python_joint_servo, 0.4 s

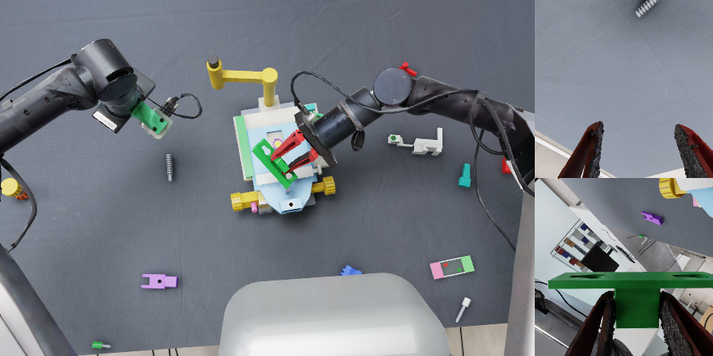R joints 29 151 -91 52 -54 58, 412 -8 226, -37 83 -41, -57 -55 -61, 27. L joints -43 145 -88 12 90 73, 543 267 229, 18 13 -98, -74 67 -5, 51. Camera 169 47 1035, 26 -3 -97, -10 -99 0
right.servo_j([0.499, 2.635, -1.587, 0.914, -0.941, 1.014])
right.gripper.move(0.027)
left.servo_j([-0.753, 2.530, -1.534, 0.213, 1.578, 1.282])
left.gripper.move(0.051)

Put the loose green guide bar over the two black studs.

right.servo_j([0.348, 2.621, -1.969, 1.175, -0.998, 1.256])
right.gripper.move(0.000)
left.gripper.move(0.050)
